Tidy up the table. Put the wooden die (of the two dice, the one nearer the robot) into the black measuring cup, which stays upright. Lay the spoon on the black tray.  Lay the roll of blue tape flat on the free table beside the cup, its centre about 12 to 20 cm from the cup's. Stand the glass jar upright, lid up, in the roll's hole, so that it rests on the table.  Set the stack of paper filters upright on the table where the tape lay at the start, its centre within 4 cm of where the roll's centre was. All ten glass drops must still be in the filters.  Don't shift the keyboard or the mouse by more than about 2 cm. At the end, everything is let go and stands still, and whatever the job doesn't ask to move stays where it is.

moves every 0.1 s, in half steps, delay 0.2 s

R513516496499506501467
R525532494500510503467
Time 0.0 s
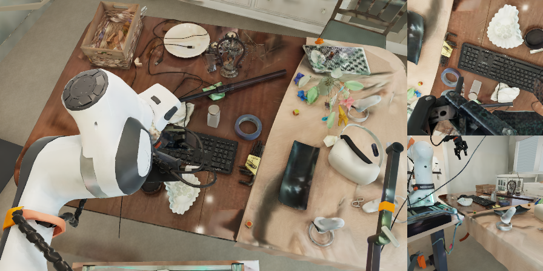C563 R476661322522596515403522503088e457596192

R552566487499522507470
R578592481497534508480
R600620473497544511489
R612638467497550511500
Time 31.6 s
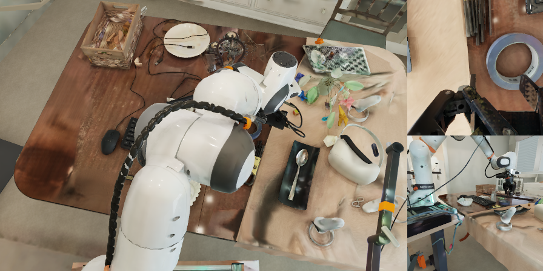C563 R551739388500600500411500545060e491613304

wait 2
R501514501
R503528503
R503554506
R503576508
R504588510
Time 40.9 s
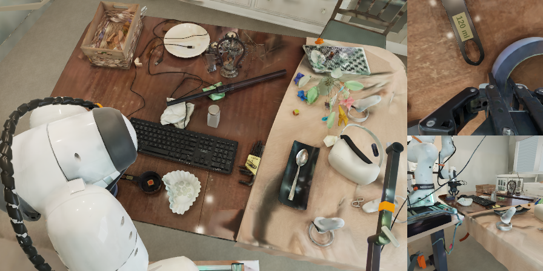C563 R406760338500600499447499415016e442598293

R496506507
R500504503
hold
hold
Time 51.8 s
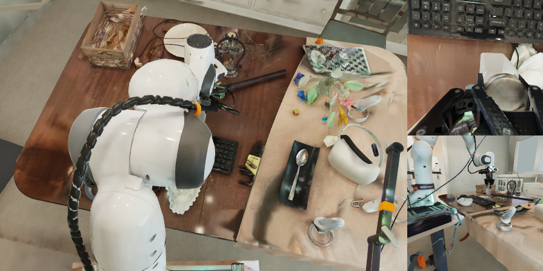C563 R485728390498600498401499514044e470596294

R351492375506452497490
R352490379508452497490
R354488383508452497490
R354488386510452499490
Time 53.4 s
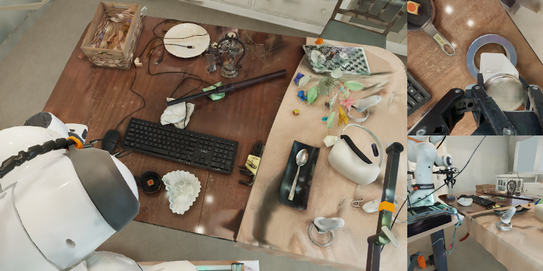C563 R400730329501600498422500438044e450582266

R489516511506500503490
R487506516506500503490
R489502517507500504490
R489500517507500504490
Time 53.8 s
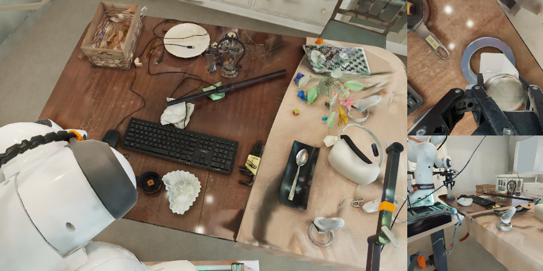C563 R399734328502600497422499437044e449583269

R492502514
R494502509
R499502504
hold
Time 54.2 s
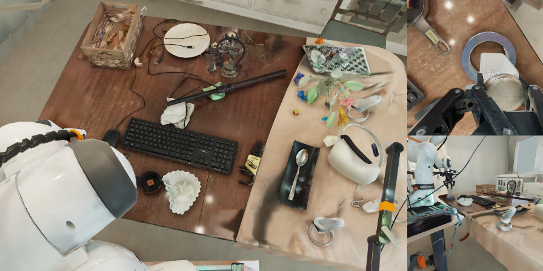C563 R398734330500600500422500437044e449583269

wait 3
R501506501
R501512501
R501518504
R501520504
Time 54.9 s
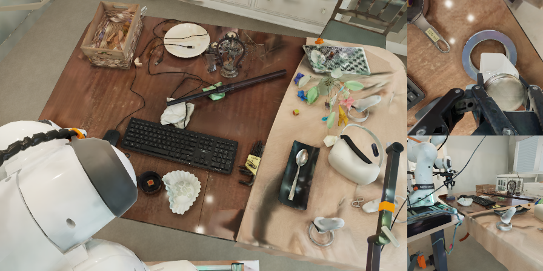C563 R398734330500600500422500437044e449584270

R500522503
R499522501
R497522500
R497520500
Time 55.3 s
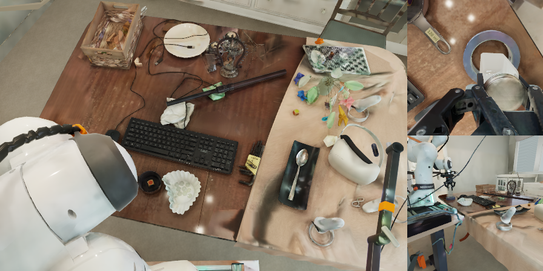C563 R399737331500600500422500437044e448585273

R496520499
R496520499
R496520499
R494520497
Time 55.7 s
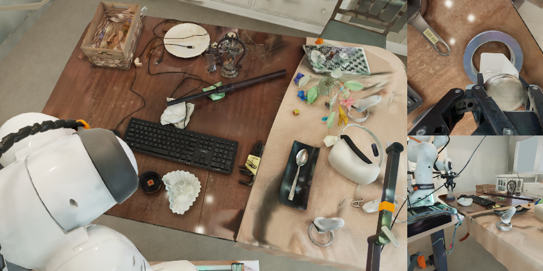C563 R399740331500600500422500437044e448586276

R494520497
R493520496
R493520496
R493520496
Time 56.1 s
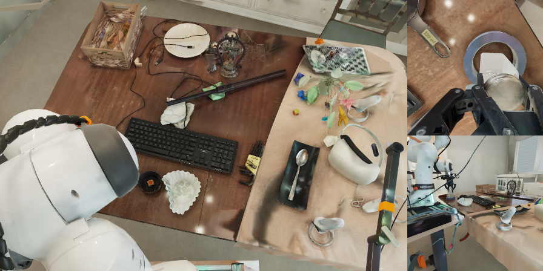C563 R399743331500600500422500437044e447587278

R493520496
R493520496
R493520496
R493520496
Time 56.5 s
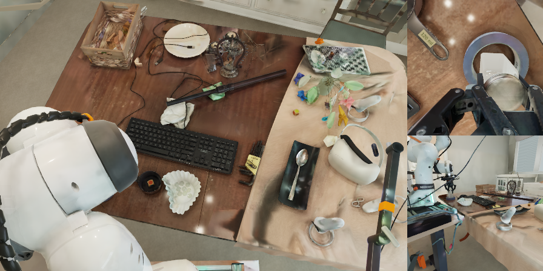C563 R399745331499600500422500437044e446589281

R500500500
hold
hold
hold
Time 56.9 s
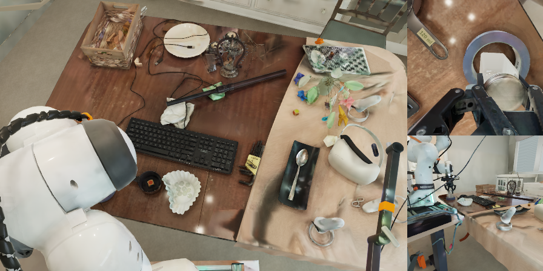C563 R399746332499600501422500437044e446589281

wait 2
R500500497500500500536
R500500497500500500536
R500500497500500500536
R500500497500498500529
R499478496500498500520
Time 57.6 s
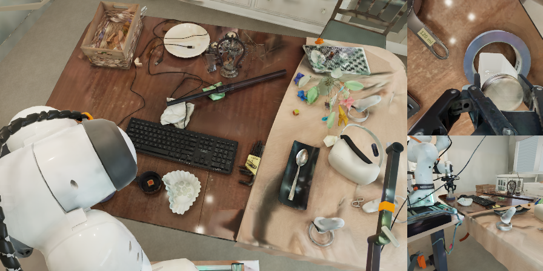C563 R399746332499600501422500438059e446589281

R499458496500498500512
R500424497
R504394496
R537392491503504494500
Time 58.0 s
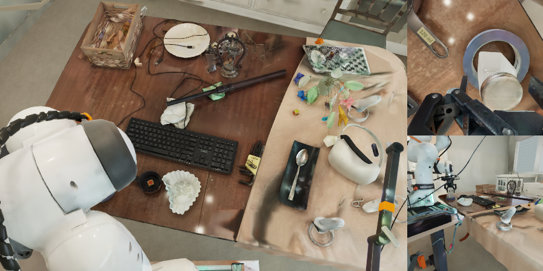C563 R398743332498600500422499438080e447587278

R568404486503508492500
R623436473504516487500
R664464463504522484500
R694484455504526482500
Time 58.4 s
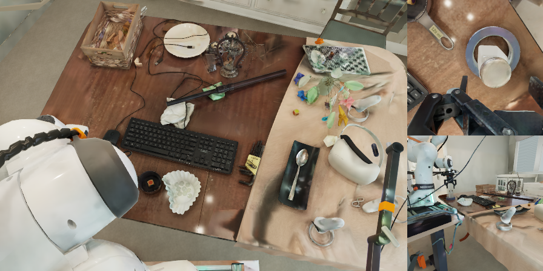C563 R402730332500600500420500440080e450582267

R709494454506528480500
R709496454506528480500
R705498455507528479500
R679498461507526482500
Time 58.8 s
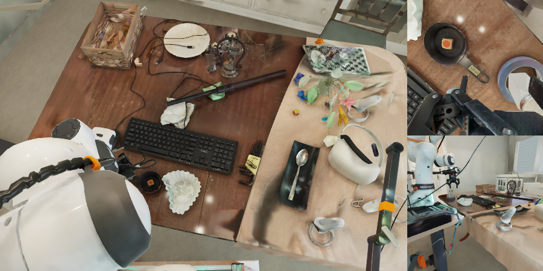C563 R429730327508600499413506452080e455579257

R657498467508524483500
R619498474508520486500
R592498481508516489500
R557496488508512491500
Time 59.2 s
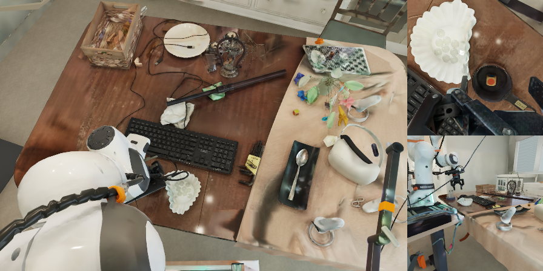C563 R453731322515599497408513462080e458578251

R533494493508508494500
R518494496507504496500
R513494499507502496500
R513494499507502496500
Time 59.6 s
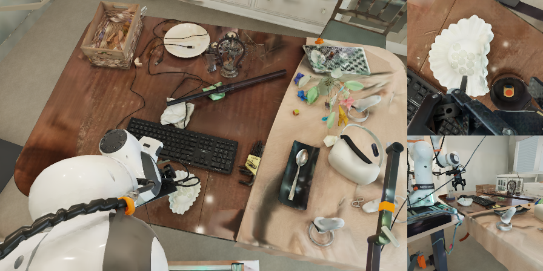C563 R458732321517599497407515466080e459578249

R513494499507502496500
R511494497506502497500
R507496496
R503496497
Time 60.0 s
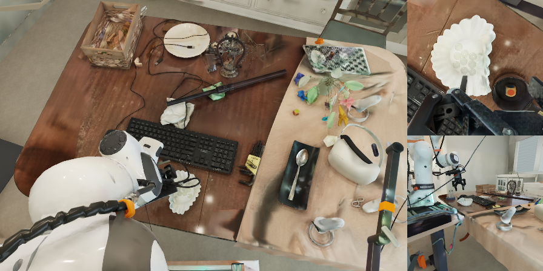C563 R459731321518598499407516466080e459578248

hold
hold
hold
hold
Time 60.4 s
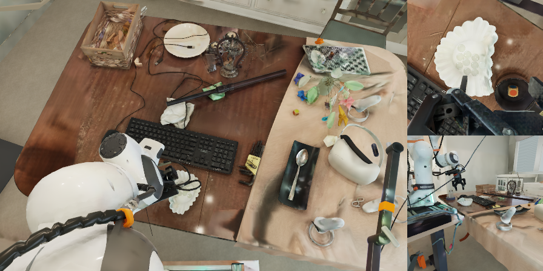C563 R460731320518598500407517467080e459578247

hold
hold
hold
hold
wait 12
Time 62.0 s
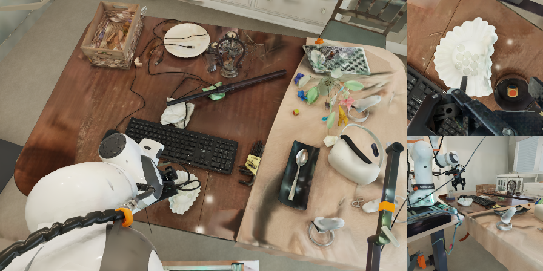C563 R460731320518598500407517467080e459578247

hold
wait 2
R503516503503500500464
R504530504504500501464
R509558508507500501467
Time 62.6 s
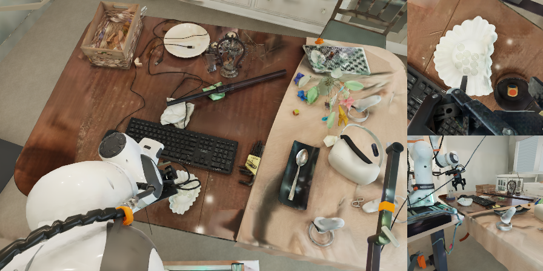C563 R460731321518598500407517467077e459578249

R511582508507500504476
R509596506506500506485
R504604504503502508495
R499594507500502508500e570552648
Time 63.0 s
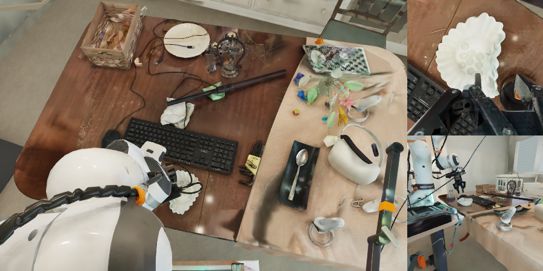C563 R463738322520598505408521467043e462580259

R497584506500502508500
R496566507499502507500
R496548504
R494530503
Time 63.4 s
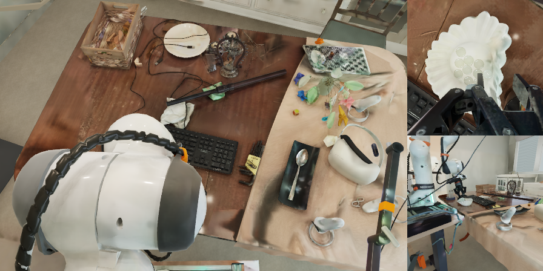C563 R464750322518598506407519468044e469585275

R496514501
R497506500
hold
R497498497
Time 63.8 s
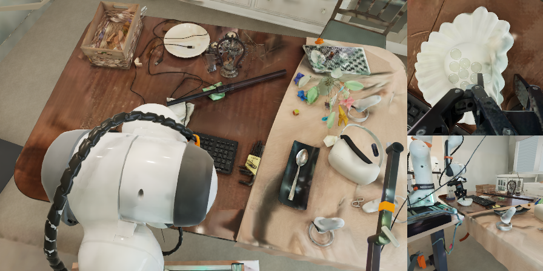C563 R464754323517598504407518469044e472588282

R497498494
R496500496
R496500496
R496500496
